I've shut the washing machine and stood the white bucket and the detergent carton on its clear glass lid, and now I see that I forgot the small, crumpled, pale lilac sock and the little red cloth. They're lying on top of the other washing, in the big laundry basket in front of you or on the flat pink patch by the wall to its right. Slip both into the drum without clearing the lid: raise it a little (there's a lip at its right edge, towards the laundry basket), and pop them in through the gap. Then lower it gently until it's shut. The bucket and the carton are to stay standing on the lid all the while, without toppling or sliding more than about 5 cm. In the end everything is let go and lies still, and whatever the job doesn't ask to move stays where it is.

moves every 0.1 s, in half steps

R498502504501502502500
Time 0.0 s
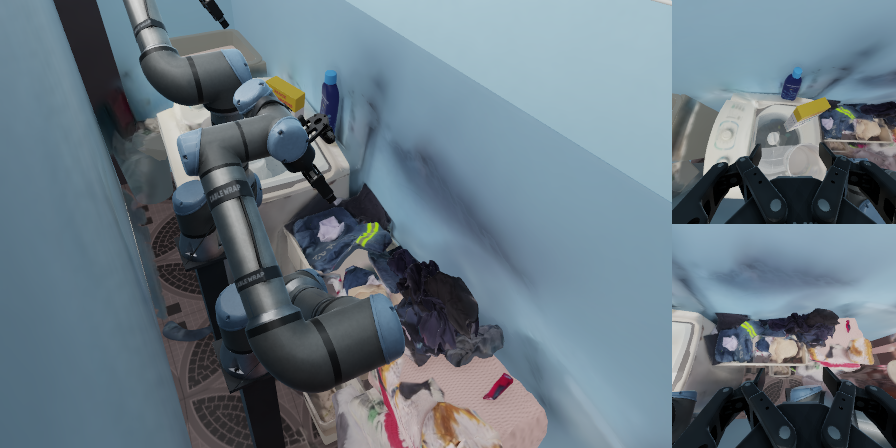C542 R496677478544588518544496410087 L410639647543588519546497411088

R487504514502508503500
R476510530505520509500
R459518552507534517500
R444530575511548523500
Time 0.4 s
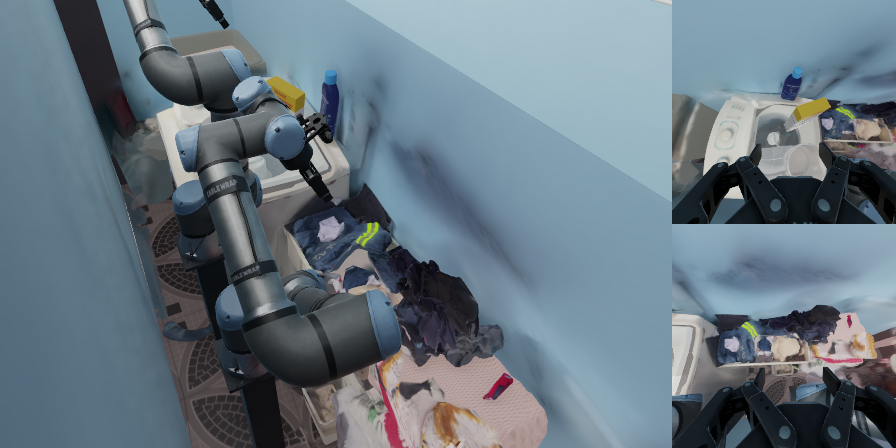C542 R493678481542589516538499408087 L410639647543588519546497411088

R433542599514562529500
R428558623517574534500
R428574646519586537500
R436592667521596543500
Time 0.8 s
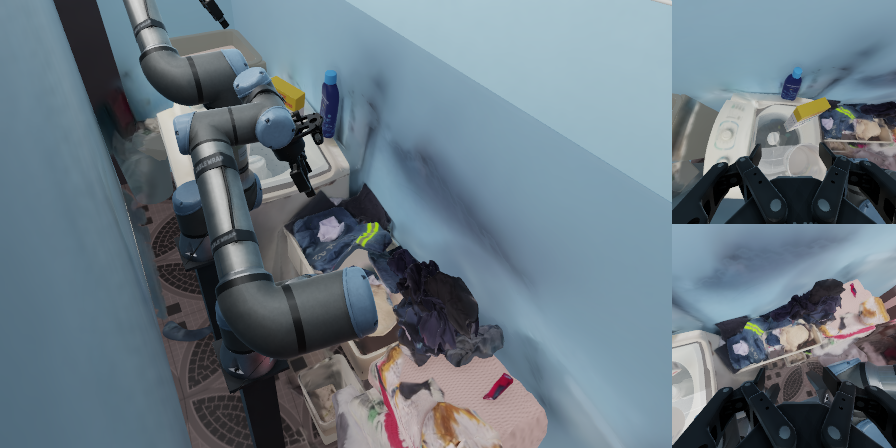C542 R485684495534593511510509401087 L410639647543588519546497411088

R448612684522606545500
R464630695523614547500
R484650702522618550500
R505666703522622550500
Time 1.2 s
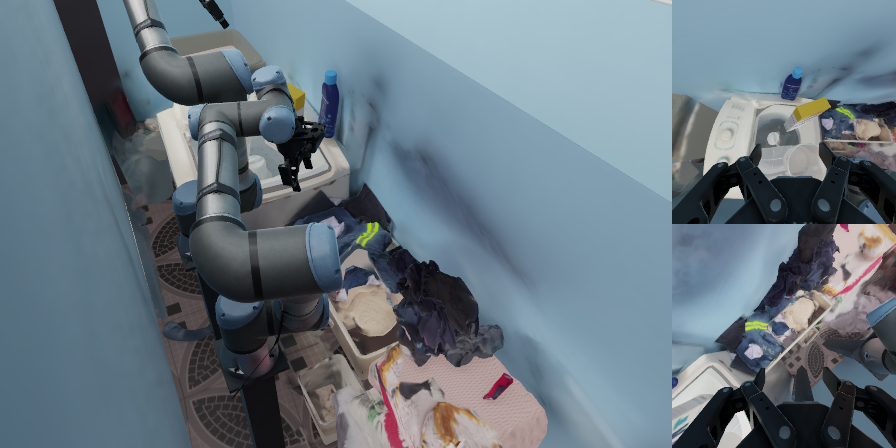C542 R479699518519598508462515409087 L410639647543588519546497411088

R513634652516594539500
R530644647516596539500
R546654638516596539500
R565672638516604544500
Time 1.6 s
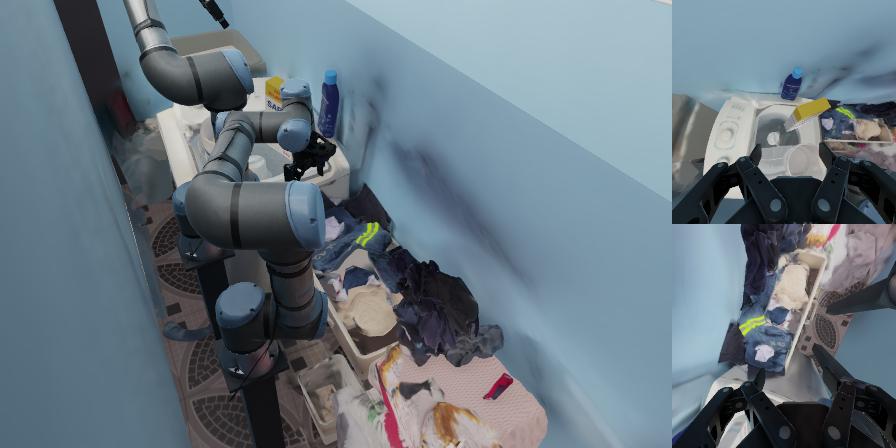C542 R482716537506599510426511433087 L410639647543588519546497411088

R580686632516610546500
R592692618516610546500
R599690597514606547500
R600680576512598544500
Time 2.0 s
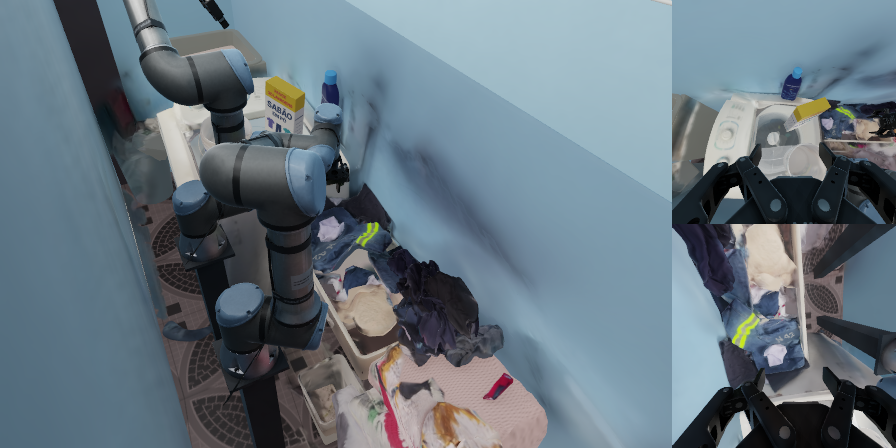C542 R492739552493598517404497473087 L410639647543588519546497411088

R595666556511590542500
R588648539511578538500
R575626526508566533500
R562602515506554526500
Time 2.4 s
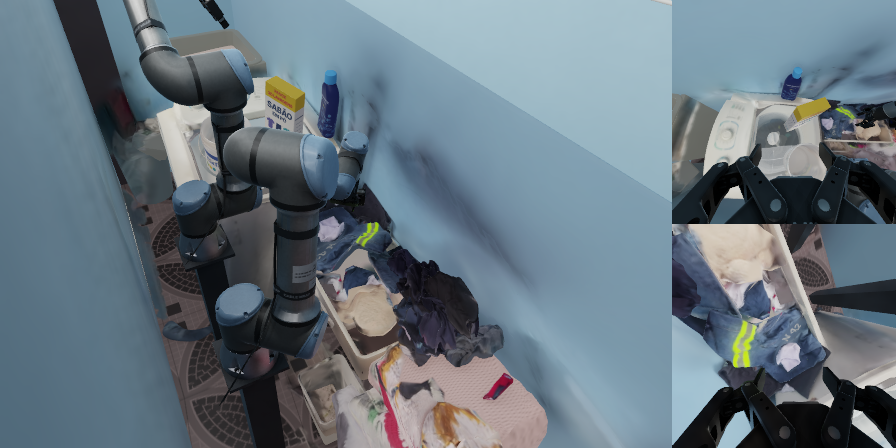C542 R502757557484595525402482506087 L410639647543588519546497411088

R545574506504538519500
R530548503503524512500
R517528502501514506500
R509514499502508503500
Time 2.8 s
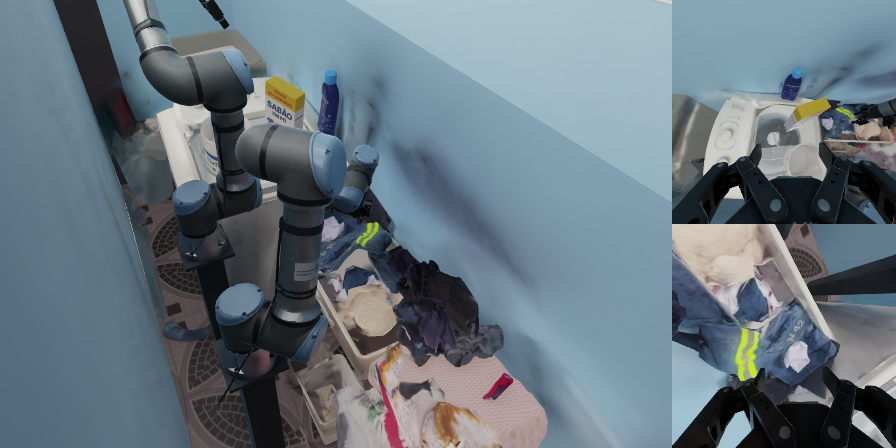C542 R506764558481594528405476518087 L410639647543588519546497411088

R504506500
hold
hold
hold
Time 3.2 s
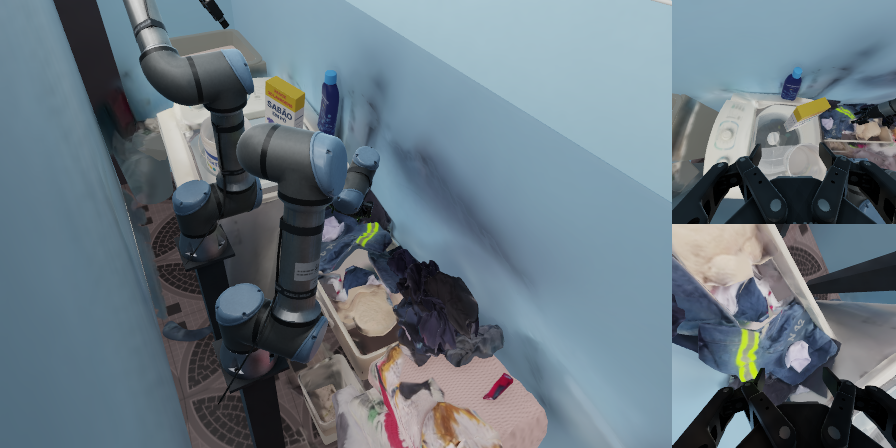C542 R507764558481594529405475519087 L410639647543588519546497411088

hold
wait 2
R499504503497502499500
R497512511494508501500
R492526521488516503500
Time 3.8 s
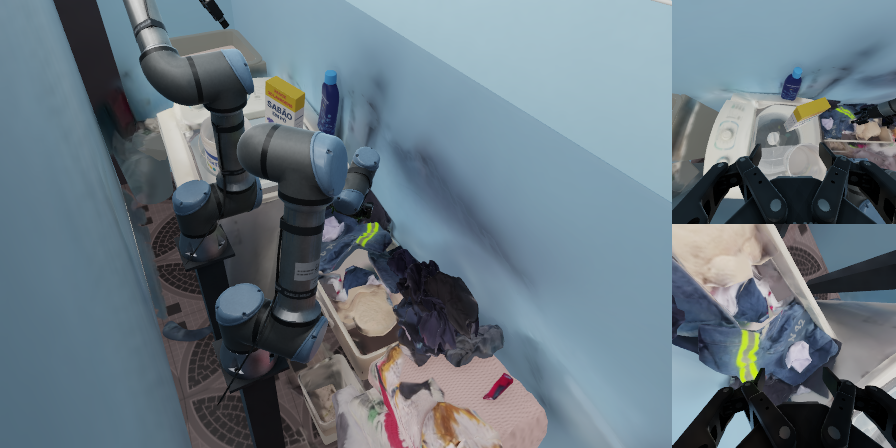C542 R507765558482594529405475521087 L410639647543588519546497411088

R486540536480528505500
R482556548474540506500
R477572560468550505500
R469584567464558502500
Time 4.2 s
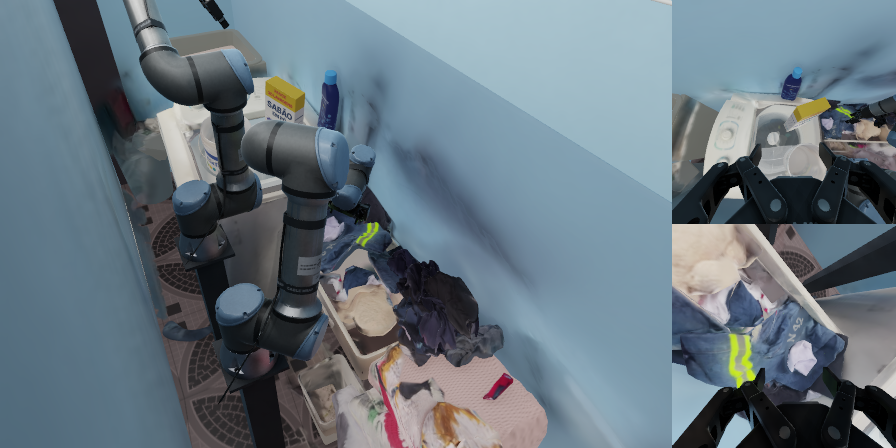C542 R505771563483596522410476537087 L410639647543588519546497411088

R465594571463564501500
R459600573461566497500
R456602572462568494500
R456602567465566492500
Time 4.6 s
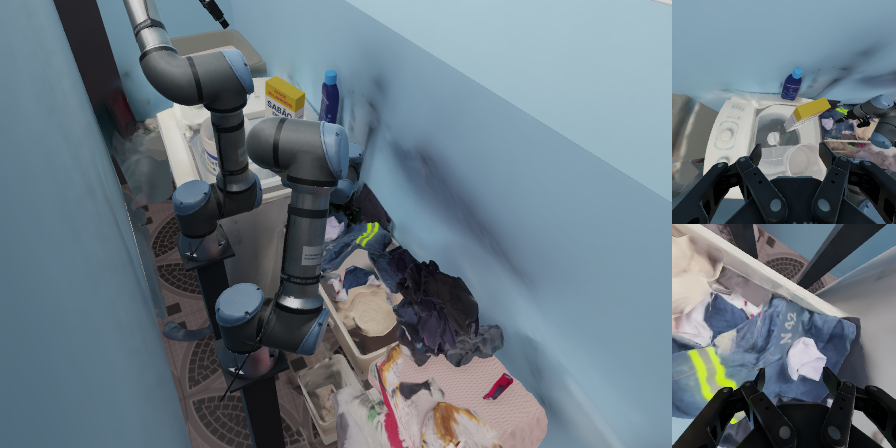C542 R501783572488599510424484563087 L410639647543588519546497411088

R456596560469562490500
R461586553472554488500
R465572544478544490500
R474552531485532490500
